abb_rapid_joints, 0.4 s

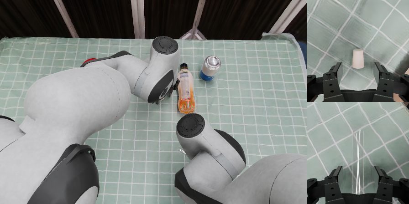R joints -10 9 24 -154 -34 142 118, 330 -196 33, -17 -33 -93, -89 46 0, 47. L joints -15 38 -11 -105 6 141 -111, 577 -25 30, -5 -3 -100, 62 -79 0, 47. Camera 244 -5 843, 36 2 -93, 8 -100 1
T_ROB_R: MoveAbsJ [-9.9,9.4,24.4,-153.7,-33.7,141.9,117.6], vmax, fine, tool0;
T_ROB_R: g_MoveTo 46.7;
T_ROB_L: MoveAbsJ [-14.5,38.3,-10.6,-104.7,6.2,140.5,-111.0], vmax, fine, tool0;
T_ROB_L: g_MoveTo 47.0;

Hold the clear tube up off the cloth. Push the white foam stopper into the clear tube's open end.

T_ROB_R: MoveAbsJ [-9.6,11.0,23.7,-153.2,-35.6,142.7,119.1], vmax, fine, tool0;
T_ROB_R: g_MoveTo 42.8;
T_ROB_L: MoveAbsJ [-14.9,39.2,-10.3,-104.4,6.4,141.3,-111.1], vmax, fine, tool0;
T_ROB_L: g_MoveTo 43.2;
